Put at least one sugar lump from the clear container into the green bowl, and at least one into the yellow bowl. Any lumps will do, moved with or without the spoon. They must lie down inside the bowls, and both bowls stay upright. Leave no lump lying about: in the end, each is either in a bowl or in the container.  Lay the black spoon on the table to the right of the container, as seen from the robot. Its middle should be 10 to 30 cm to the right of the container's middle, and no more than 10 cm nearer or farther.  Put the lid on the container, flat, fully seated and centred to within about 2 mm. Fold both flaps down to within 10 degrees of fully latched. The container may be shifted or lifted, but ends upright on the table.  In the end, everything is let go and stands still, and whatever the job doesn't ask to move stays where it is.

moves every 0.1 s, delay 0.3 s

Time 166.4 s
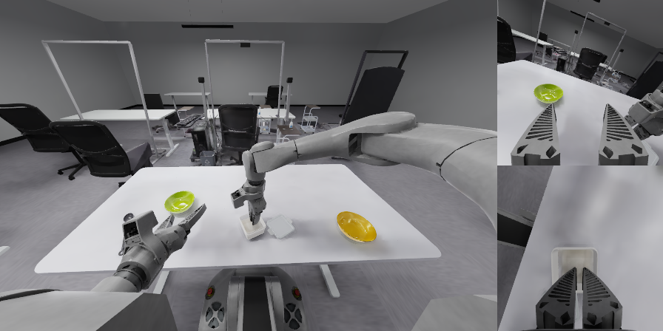C533 R507645350500600500460500592014e579539320 L446605335504537593594467510119e456562172 E500533

hold
hold
hold
R500501500500499500507
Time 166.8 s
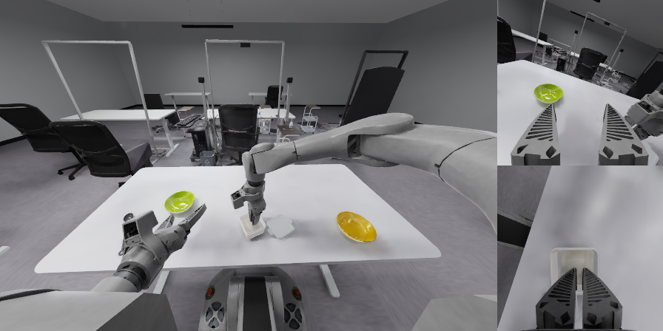C533 R507646350500600500460500592014e578539320 L446605335504537593594467510119e456562172 E500533

R500501500500499500507
hold
hold
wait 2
R501503500
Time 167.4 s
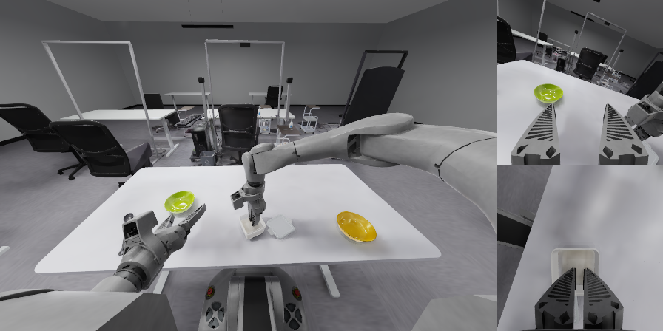C533 R507647350500600499459500591019e578539320 L446605335504537593594467510119e456562172 E500533

R501506500
R500505500500500500495
R500504500500500500495
R500503500500500500493
R500502500500500500494
R500501500500500500495
R500501500500500500495
